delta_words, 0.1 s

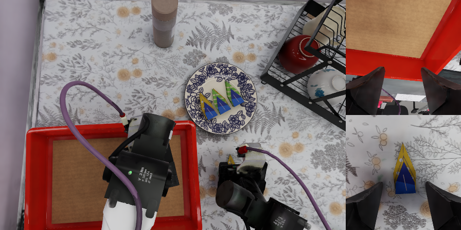R 209 706 -81, -1 86 51, 100 0 2, 70. L -19 582 -77, -1 100 -2, 97 1 25, 58. Camera 723, 5 99 13, 100 -5 0

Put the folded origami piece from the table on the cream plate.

R right 12 down 12 near 6 tipnear 1 tipright 3 close 24 L right 0 tipaway 0 open 1
